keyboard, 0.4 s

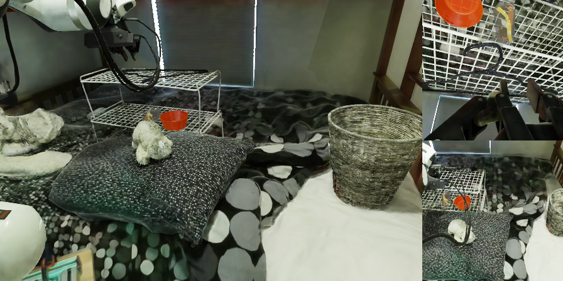R -296 179 983, 6 81 59, -100 1 8, 28. Camera 617, -2 47 88, 100 5 0

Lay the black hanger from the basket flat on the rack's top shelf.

> a1 x1
